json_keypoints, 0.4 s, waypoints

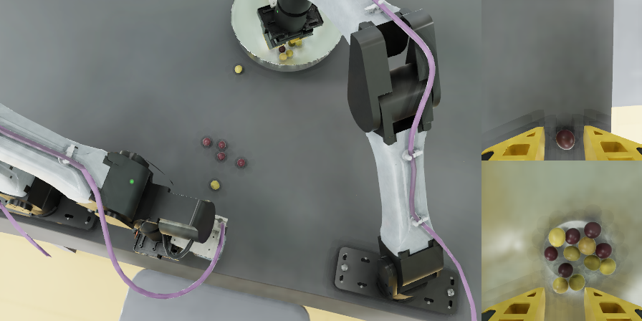R 395 -37 48, 11 7 -99, 55 -84 0, 24. L -15 56 22, -2 -23 -97, -100 6 0, 23. Camera -157 -78 858, 34 7 -94, 23 -97 0
{"right": {"points": [381.6, -45.9, 166.9, 382.6, -19.2, 47.9, 406.6, -55.7, 47.9]}, "left": {"points": [-13.1, 83.8, 139.3, -36.5, 57.6, 22.5, 6.6, 54.8, 22.5]}}

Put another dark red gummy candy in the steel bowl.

{"right": {"points": [381.0, -46.9, 173.4, 383.4, -19.5, 54.6, 407.7, -55.8, 54.7]}, "left": {"points": [-14.1, 84.9, 119.3, -34.8, 69.7, 0.6, 3.3, 67.0, 0.4]}}
